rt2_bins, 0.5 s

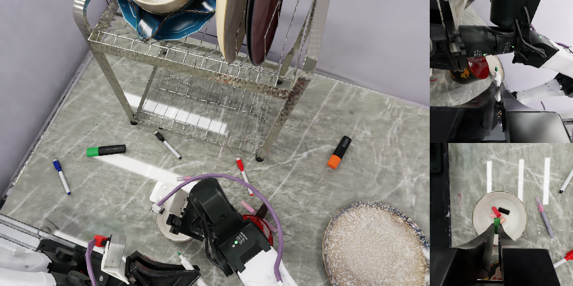R 196 80 85, -4 74 -67, 100 1 -5, 11. L 110 16 201, 84 -55 1, -28 -41 87, 11. Camera 169 -9 760, 32 11 -94, 33 -94 0

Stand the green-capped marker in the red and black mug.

0 127 131 116 127 128 128 255 128 128 128 128 128 128 255
